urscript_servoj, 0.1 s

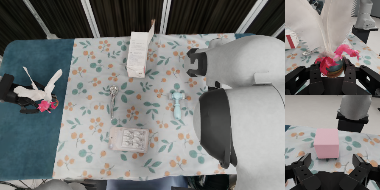R joints 21 34 -24 -116 1 93 115, 356 -298 77, -81 -13 -57, -20 98 7, 85. L joints 43 29 2 -120 -39 84 116, 361 381 136, -7 -94 -32, -100 8 0, 40. Camera 152 -10 844, 36 3 -93, 9 -100 0
servoj([0.3702, 0.5965, -0.4171, -2.0257, 0.0243, 1.6286, 2.0115]) # right
rq_move(1) # right
servoj([0.7470, 0.5033, 0.0374, -2.1028, -0.6805, 1.4719, 2.0240]) # left
rq_move(135) # left

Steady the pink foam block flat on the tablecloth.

servoj([0.3291, 0.7110, -0.4049, -1.9578, 0.0036, 1.5291, 1.9190]) # right
rq_move(0) # right
rq_move(255) # left
